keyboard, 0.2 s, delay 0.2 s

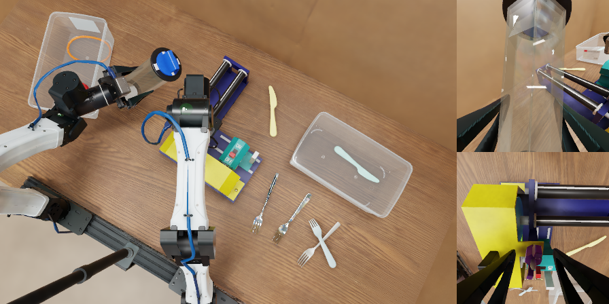R -70 798 165, 1 100 0, 54 0 84, 59. L -226 769 318, 87 20 45, 38 29 -88, 65. Camera 959, 0 99 16, 100 0 0

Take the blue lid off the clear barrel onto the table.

R> a6 r25 s7 i3 e2 j3 L> x40
